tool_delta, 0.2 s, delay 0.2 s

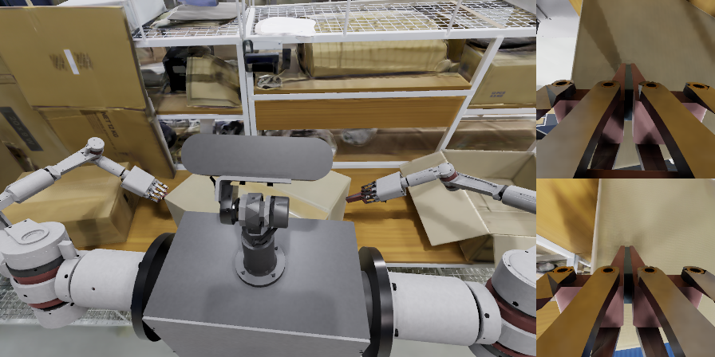R 282 788 681, -76 62 19, -25 0 -97, 0. L -377 785 684, 77 62 -13, 17 0 99, 0. Base. Head 0 47. Camera 981, -2 70 71, 100 3 0

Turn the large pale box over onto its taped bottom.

R500495499501500501500 L498497502501500501500 B500500500
